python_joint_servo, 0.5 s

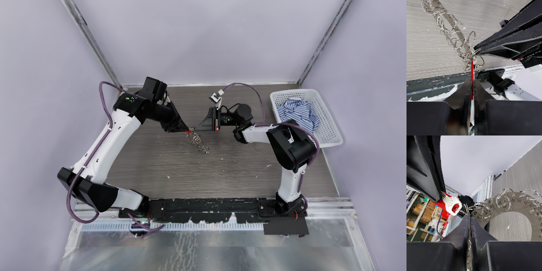R joints 30 112 57 71 -63 70, 287 54 219, -8 99 14, 56 15 -82, 3. L joints -25 84 91 -66 17 -53, 261 99 263, 31 -48 -82, 30 -77 56, 3. Camera -112 15 856, 49 2 -87, 0 -100 -3
right.servo_j([0.522, 1.958, 1.002, 1.242, -1.105, 1.220])
right.gripper.move(0.003)
left.servo_j([-0.428, 1.460, 1.581, -1.160, 0.305, -0.918])
left.gripper.move(0.003)

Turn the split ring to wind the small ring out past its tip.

right.servo_j([0.523, 1.955, 0.998, 1.236, -1.103, 1.217])
right.gripper.move(0.000)
left.servo_j([-0.436, 1.521, 1.688, -1.204, 0.300, -0.722])
left.gripper.move(0.000)
